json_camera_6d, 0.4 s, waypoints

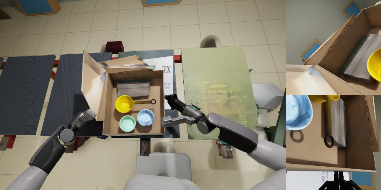R 123 11 848, -56 -44 70, -7 -82 -57, 0. L -230 -2 873, 46 -73 51, 68 66 32, 68. Camera 933, -12 -37 -92
{"right": {"position": [0.123, 0.011, 0.848], "rotation": [-0.824, 0.365, -0.434, -0.066, -0.822, -0.566], "gripper": 0.000}, "left": {"position": [-0.230, -0.002, 0.873], "rotation": [0.570, -0.201, -0.797, 0.682, 0.656, 0.323], "gripper": 0.068}}

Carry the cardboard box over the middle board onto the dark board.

{"right": {"position": [-0.027, 0.020, 0.848], "rotation": [-0.710, 0.454, -0.539, -0.091, -0.818, -0.568], "gripper": 0.000}, "left": {"position": [-0.335, 0.010, 0.876], "rotation": [0.552, -0.189, -0.812, 0.703, 0.629, 0.332], "gripper": 0.070}}
